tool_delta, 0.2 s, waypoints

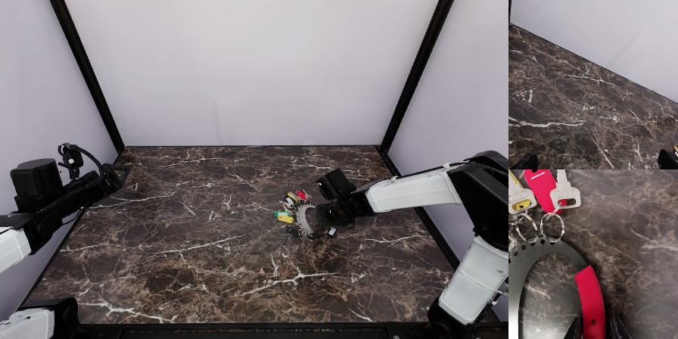R 226 641 508, -5 87 50, 99 -2 13, 24. L -373 453 493, 22 34 91, 84 -54 -1, 91. Camera 656, 0 65 76, 100 0 0

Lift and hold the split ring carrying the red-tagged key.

R529496479511497503499 L500500500
